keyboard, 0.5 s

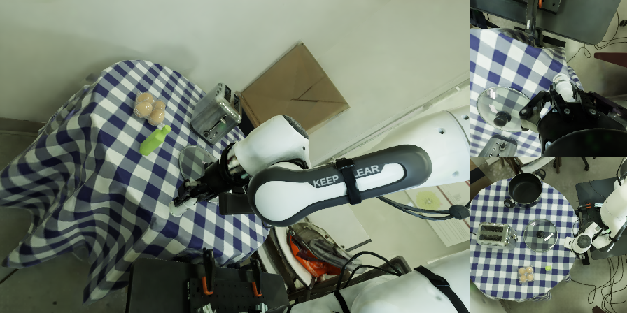R 252 415 383, 0 100 0, -87 0 -49, 38. Camera 493, 46 43 77, 68 -73 0

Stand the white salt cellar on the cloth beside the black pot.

> x38
